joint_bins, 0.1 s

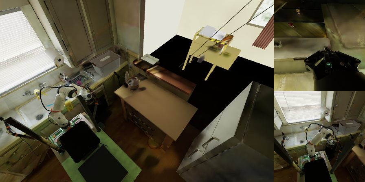R joints -85 37 18 -126 74 150 -144, 293 -447 -118, 63 8 -77, -7 100 5, 0. Camera -1226 -92 1649, 43 -48 -77, -74 -67 0

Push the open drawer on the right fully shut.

128 128 129 128 129 128 127 0
